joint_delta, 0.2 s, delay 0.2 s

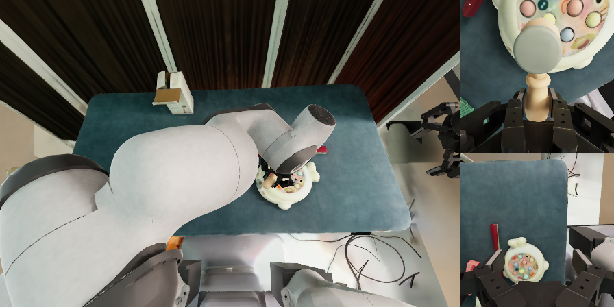R joints -7 -34 -16 -133 -10 100 26, 337 -428 412, 0 -2 -100, -100 -2 0, 85. L joints -29 16 -19 -119 7 119 -56, 352 -122 150, -16 21 -96, -67 -74 -5, 28. Camera 131 -4 849, 42 3 -91, 2 -100 -3

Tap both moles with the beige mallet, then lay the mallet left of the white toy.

L505471505477490499516472
